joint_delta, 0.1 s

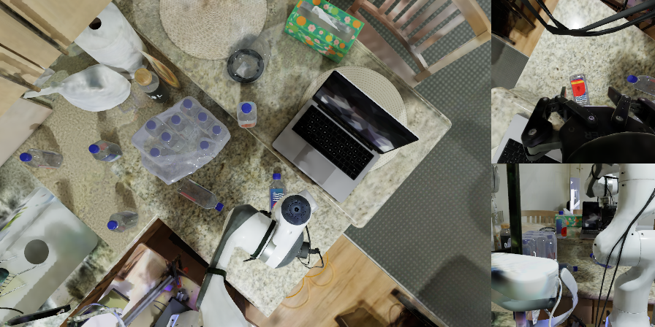R joints 1 8 0 -112 -5 112 -20, -15 -543 408, -10 16 -98, 91 41 -3, 88. Camera 152 -590 1481, 3 -4 -100, -82 -57 0

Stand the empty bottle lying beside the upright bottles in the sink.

R508576514579502505450500
